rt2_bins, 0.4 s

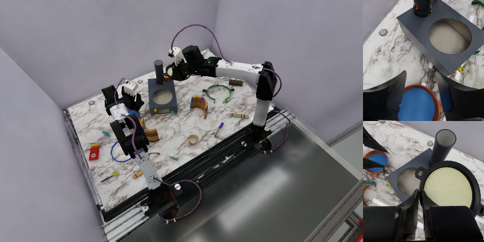R 456 -40 241, 77 43 -48, 50 -87 3, 7. L 507 164 119, 41 -83 -39, -90 -44 -1, 63. Camera -183 311 940, 45 -29 -85, -54 -84 0

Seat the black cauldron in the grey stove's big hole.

0 99 150 139 127 134 133 255 128 128 128 128 128 128 59
